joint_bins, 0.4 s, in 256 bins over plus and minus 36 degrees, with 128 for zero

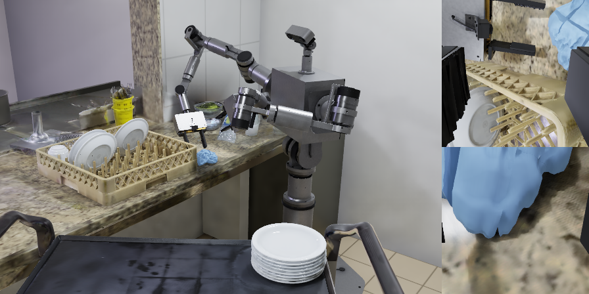R joints -29 8 -13 -105 157 37 -114, 293 -355 50, -7 64 -76, 99 11 0, 71. L joints -18 92 5 -106 -31 51 -4, 226 -191 203, 27 -78 -56, -18 53 -83, 50. Camera 928 1741 844, -32 -88 -34, -94 34 0

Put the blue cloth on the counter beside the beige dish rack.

134 116 129 129 126 143 130 254 128 128 128 128 128 128 128 176
